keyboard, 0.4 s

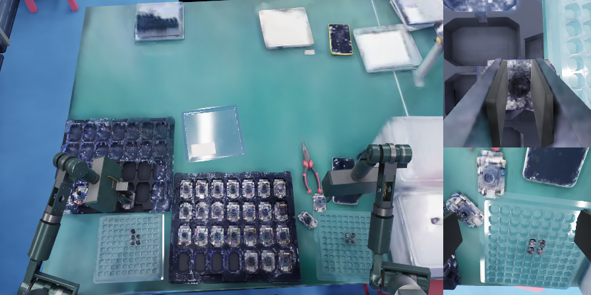R 347 1115 412, -1 100 -1, 100 1 7, 80. L -327 1180 440, 40 92 -2, 0 -3 -100, 15. Camera 1245, -2 89 46, 100 2 0

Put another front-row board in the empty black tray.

L> a55 f4 w23 i1 q1 l2 x6
